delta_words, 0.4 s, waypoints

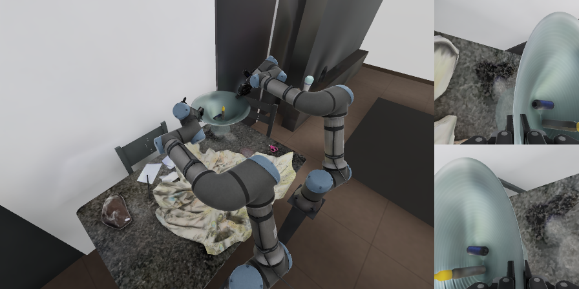R 134 734 1176, -68 70 -21, 52 67 53, 11. L -109 729 924, 19 70 69, 52 -66 54, 10. Camera 1066, -1 72 70, 100 1 0

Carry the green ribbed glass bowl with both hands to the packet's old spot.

R left 93 up 34 near 98 tipaway 0 close 11 L left 92 up 32 near 99 tipnear 1 close 10
